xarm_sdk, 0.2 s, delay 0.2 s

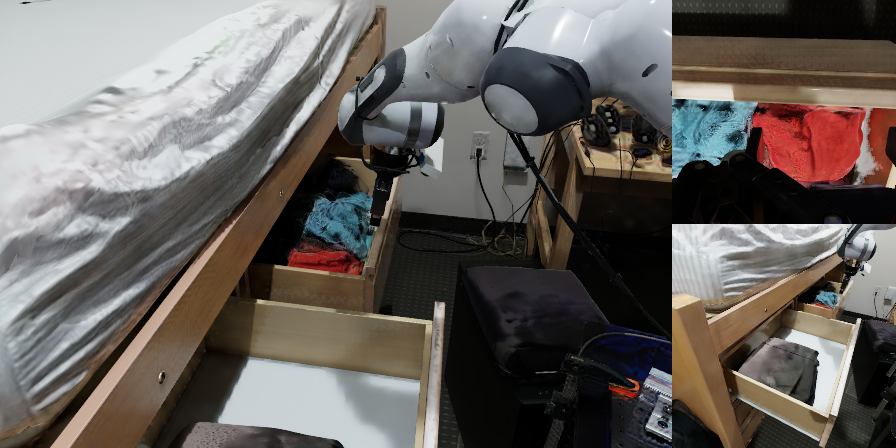R 615 -419 797, 15 -6 -99, -20 98 -9, 87. Camera 276 618 1414, 33 -79 -51, -92 -39 0
arm.set_servo_cartesian([615.3, -418.6, 796.8, -174.9, 7.6, -168.0])
arm.set_gripper_position(848)

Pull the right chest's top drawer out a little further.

arm.set_servo_cartesian([660.7, -411.7, 736.5, -176.1, 6.6, -168.8])
arm.set_gripper_position(849)
